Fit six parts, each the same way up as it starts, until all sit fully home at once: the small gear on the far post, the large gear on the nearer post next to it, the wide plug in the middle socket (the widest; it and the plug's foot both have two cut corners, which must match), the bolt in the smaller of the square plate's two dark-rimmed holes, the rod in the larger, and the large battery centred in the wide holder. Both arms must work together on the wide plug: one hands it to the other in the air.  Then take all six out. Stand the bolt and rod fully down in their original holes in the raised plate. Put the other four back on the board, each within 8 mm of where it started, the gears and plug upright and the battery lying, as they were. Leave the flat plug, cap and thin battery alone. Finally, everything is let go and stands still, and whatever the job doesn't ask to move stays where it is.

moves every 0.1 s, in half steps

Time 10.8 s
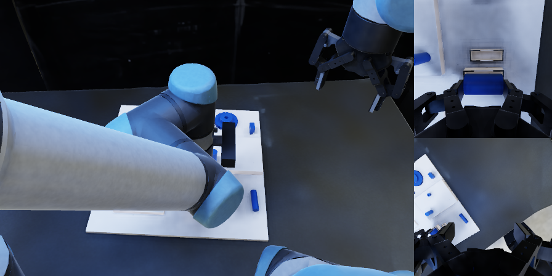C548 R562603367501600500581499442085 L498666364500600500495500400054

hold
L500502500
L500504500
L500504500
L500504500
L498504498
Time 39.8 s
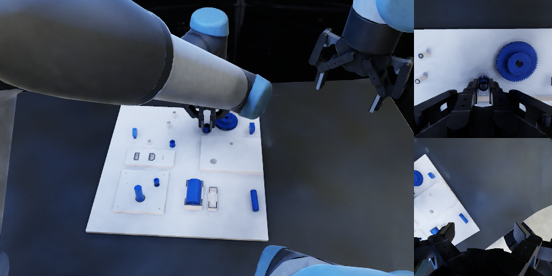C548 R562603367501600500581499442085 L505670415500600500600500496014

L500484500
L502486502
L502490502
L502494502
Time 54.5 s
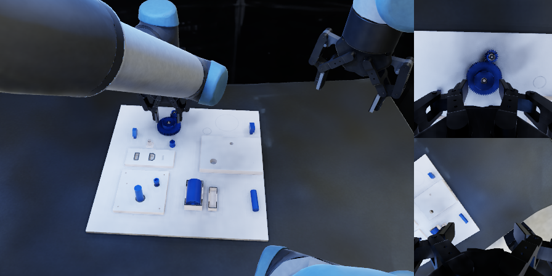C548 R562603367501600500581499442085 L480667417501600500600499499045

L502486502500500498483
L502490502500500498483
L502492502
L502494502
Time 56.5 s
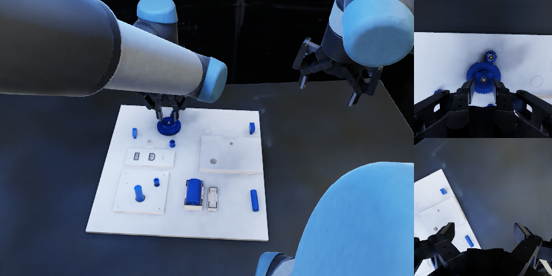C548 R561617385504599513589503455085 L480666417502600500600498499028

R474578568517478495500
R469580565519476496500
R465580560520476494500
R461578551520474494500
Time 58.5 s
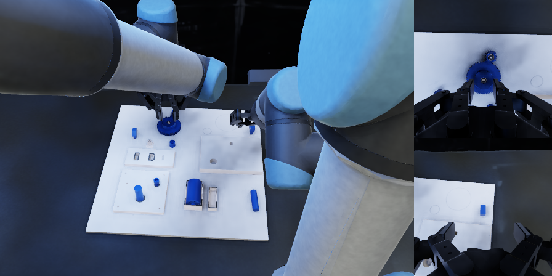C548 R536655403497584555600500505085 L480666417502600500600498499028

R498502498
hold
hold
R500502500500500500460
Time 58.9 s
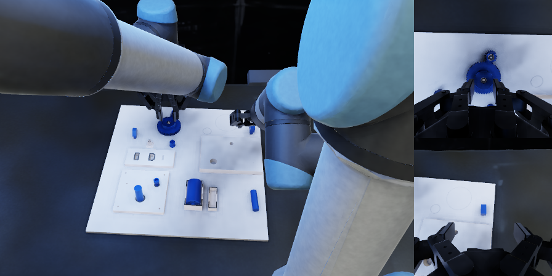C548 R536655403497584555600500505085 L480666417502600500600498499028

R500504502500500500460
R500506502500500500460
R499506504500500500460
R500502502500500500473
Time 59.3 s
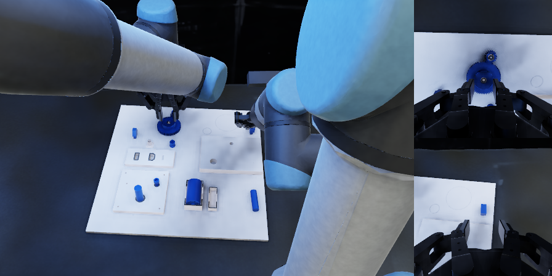C548 R536656403497584555600500505037 L480666417502600500600498499028

R500502502500500500485
R499502504
R499504504
R499502506
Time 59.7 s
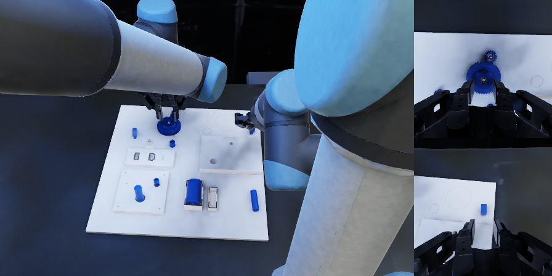C548 R536657403497584554600500505028 L480665417502600500600498499028

R499500504
hold
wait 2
R500514512
R498550530500502500500
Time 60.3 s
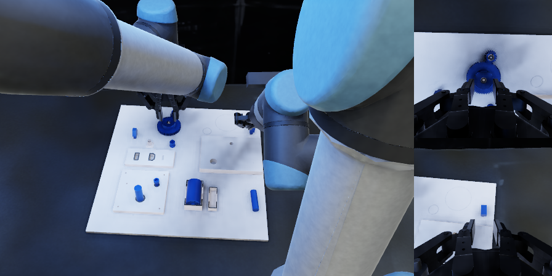C548 R535659405497584555600500505028 L480665417502600500600498499028

R497584544500504500500
R497582536
R498544520
R499512506
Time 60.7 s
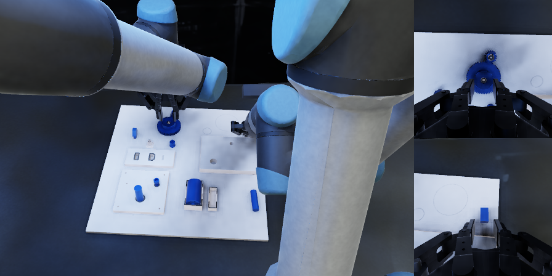C548 R535671410498584554600500504028 L481665417502600500600498499028

hold
hold
hold
R500498502500502500472
R500500500500502500472
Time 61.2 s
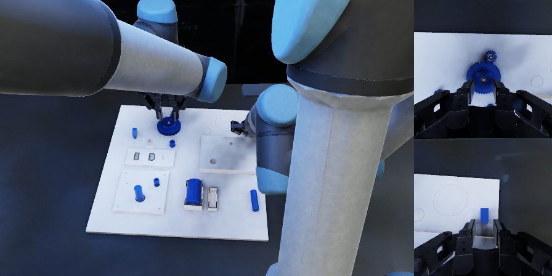C548 R535671410499584554600500503020 L481665417502600500600498499028

R500500500500500500473
R500498500500500500487
R500498500500500500489
R502496502500500500489
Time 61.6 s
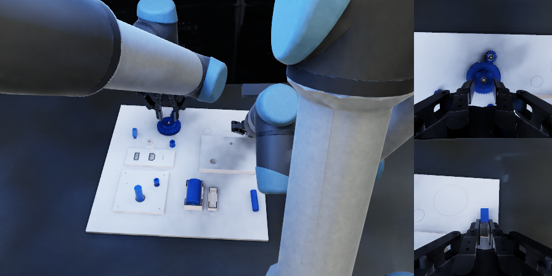C548 R535670410499584554600500503011 L481665417502600500600498499028

R502486502500500500489
R502474500
R500474500
R500484502
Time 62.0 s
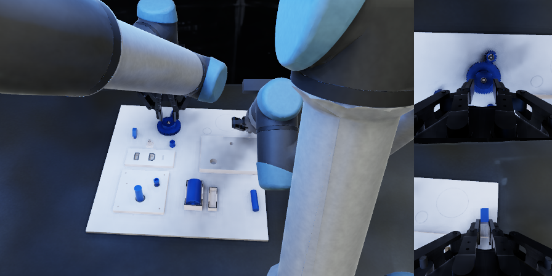C548 R535667410499584554600500503011 L481665417502600500600498499028

R500494502
R502496502
R502496502
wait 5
R496500501500494500490
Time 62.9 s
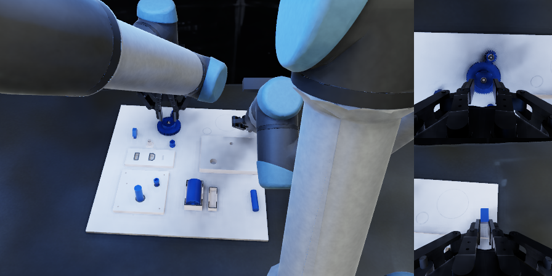C548 R535667410498584554600500503011 L481665417502600500600498499028

R481500502502482502490
R462498507503464505490
R444494507509450508490
R434490505512440511490
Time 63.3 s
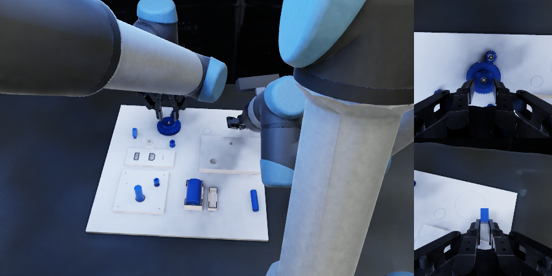C548 R527665412483581555596503527011 L481665417502600500600498499028

R431484500516434509490
R435478497521436508490
R444476495523442509490
R456478495521456508490
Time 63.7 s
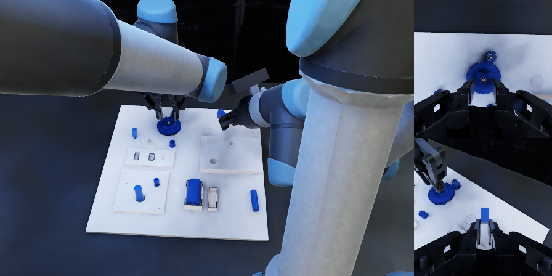C548 R516660412457572554579501562011 L481665417502600500600498499028

R473486494513472505490
R487498495506488501490
R497506495
R499506496
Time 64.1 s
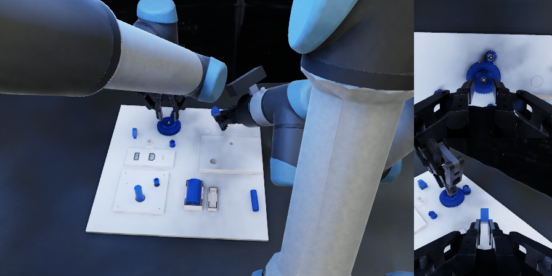C548 R513659412451569553573499568011 L481665417502600500600498499028

R501506496
R501506496
R500504498
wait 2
L504498501500498500500
L514492501498490500500
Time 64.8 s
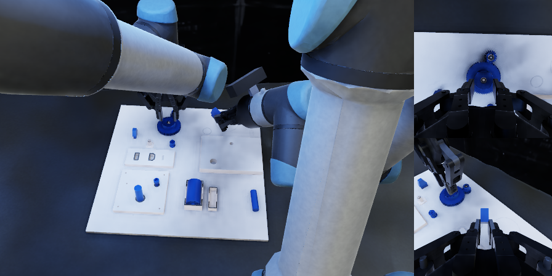C548 R514659412451569553573499568011 L481665417502600500600498500028

L530486504496478499500
L546478505496464497500
L558472506495456497500
L565468503495450497500
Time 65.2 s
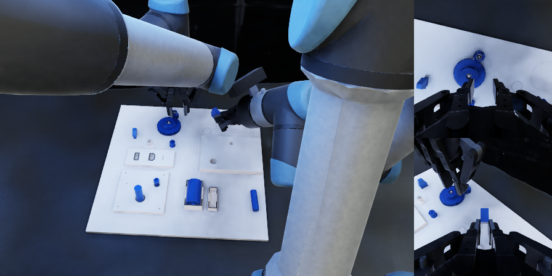C548 R514659412451569553573500568011 L489661418503600498597497522028

L571464502493448496500
L571466500493446496500
L570464498492448498500
L564468497492452498500
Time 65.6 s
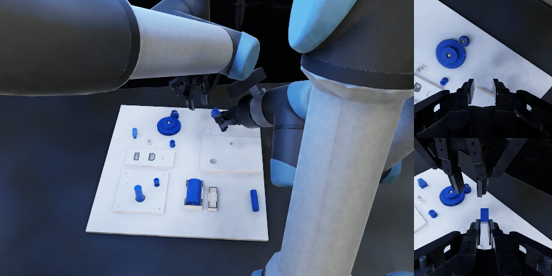C548 R514659412451569553573500568011 L501654418506600496584497554028

L554472495492460500500
L544480495494468499500
L527490495496480501500
L515500497498492500500
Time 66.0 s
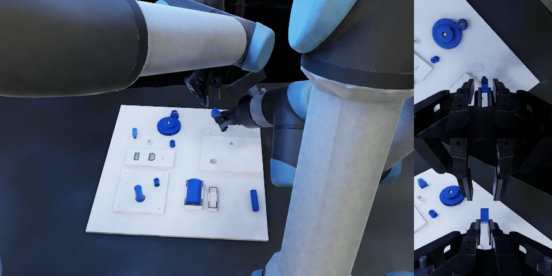C548 R514659412451569553573500568011 L507650417508600494573499568028

L506502499
L504504499
L502504498
L502504498
L502504500
hold
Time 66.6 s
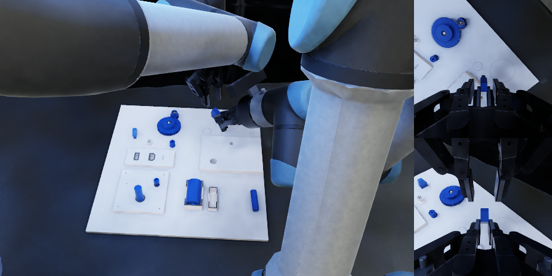C548 R514659412451569553573500568011 L508650417508599493573499568028

hold
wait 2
L502514498
L503540496498498502500
L503552496
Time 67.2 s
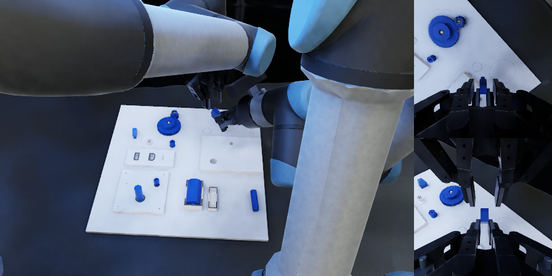C548 R514659412451569553573500568011 L508654417508599493573499569028

L503536496
L500512498
hold
hold
hold
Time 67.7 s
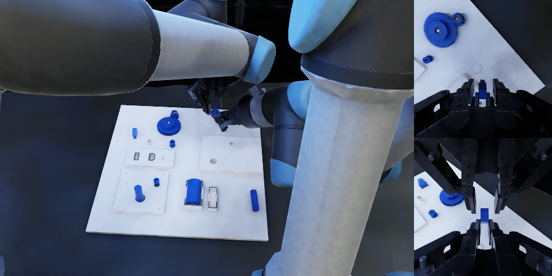C548 R514659412451569553573500568011 L509657417507599493573500569028

L498502498500500502472
L498500500500500502472
L498500500500500500472
L500500500500500500486
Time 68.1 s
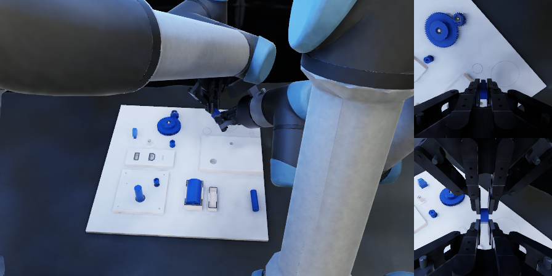C548 R514659411451569553573500568011 L509657417507599492573500569011

L500500500500500500489
L500500502500500500489
L500498502500500500489
hold
R500498500500500500519
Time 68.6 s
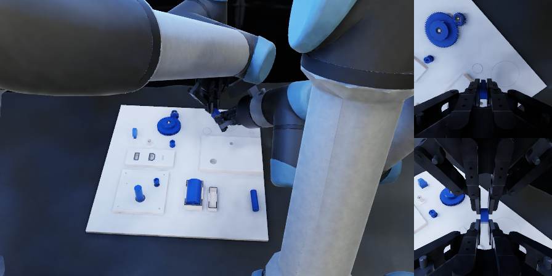C548 R514659411451569553573500568011 L509657417507599492573501569011

R500500500500500500519
R500498498500500500519
R500498498500500500510
R508490491
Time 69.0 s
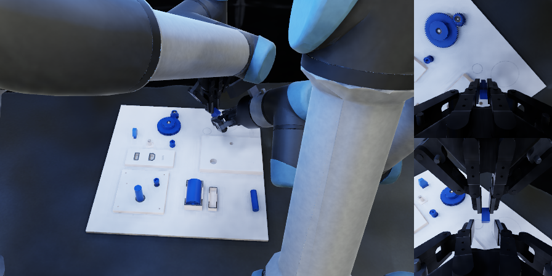C548 R514659411451569553573500568030 L509657417507599492573500569011

R513482488
R518474483
R515480489
R509488494
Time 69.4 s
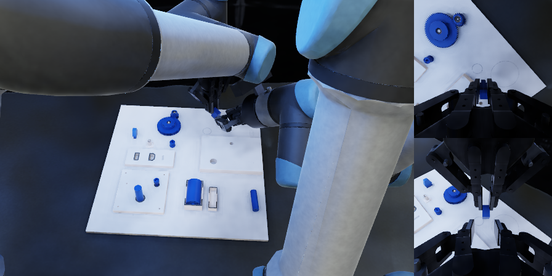C548 R516656409451569552573500569030 L509657417507599492573500569011

R504496499
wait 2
R504498501
R504498501
hold
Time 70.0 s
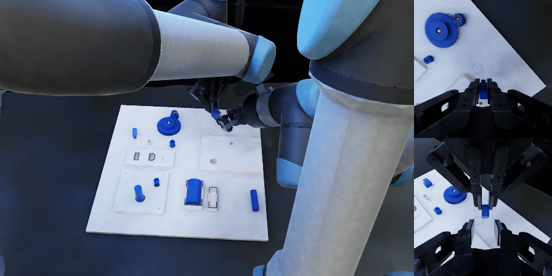C548 R516655408451569553573500568030 L509657417507599492573500569011

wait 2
L496502497
L485504493498508500490
L468508485496518501490
L449510478494530501490
L437510469492538500490
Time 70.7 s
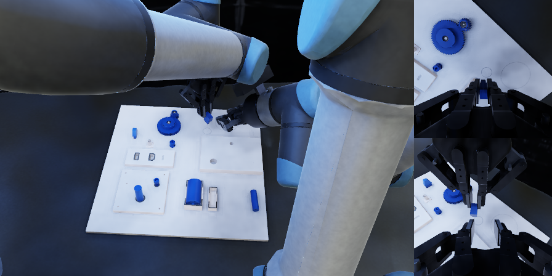C548 R516655408451569553573500568030 L502659414505599489581503559011

L426512461490544498490
L423512456488546498490
L420512451487548495490
L420510449487548495490
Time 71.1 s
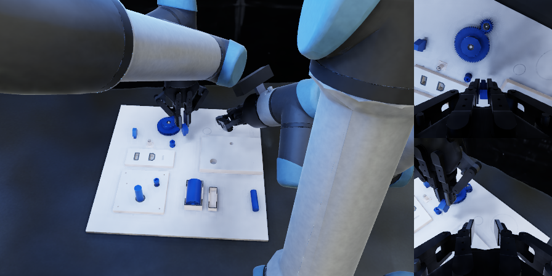C548 R516655408451569553573500568030 L489662407502598480594505533011

L421508445485548493490
L429508449487544491490
L436506452488540489490
L447504457489534492490
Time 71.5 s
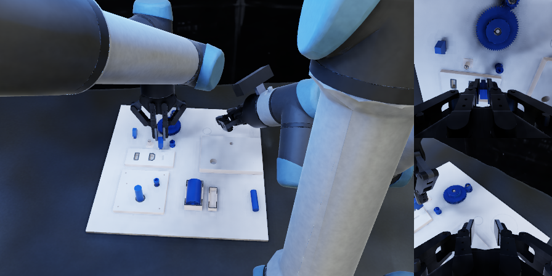C548 R516655408451569553573500568030 L476664398500596471600501505011

L462502466491526494490
L476500477495516495490
L488498489498506498490
L495496495
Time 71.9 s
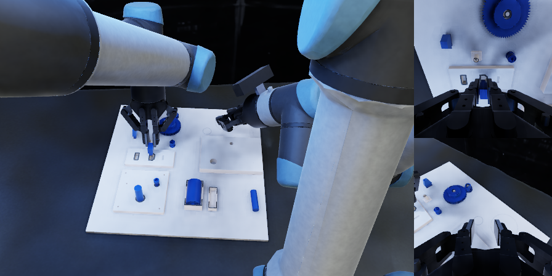C548 R516655408451569553573500568030 L472664395500595468600499496011

L498496498
L500496498
L500496498
hold
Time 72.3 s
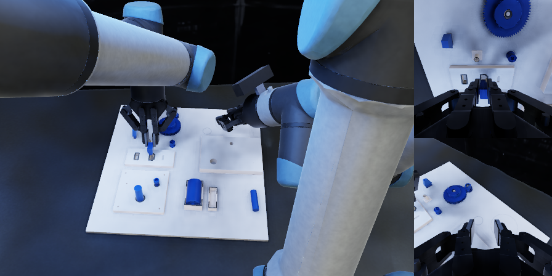C548 R516655408451569553573500568030 L472664395500595469600499496011

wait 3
L500506498
L501520496
L500524498
L500520498
L500510500
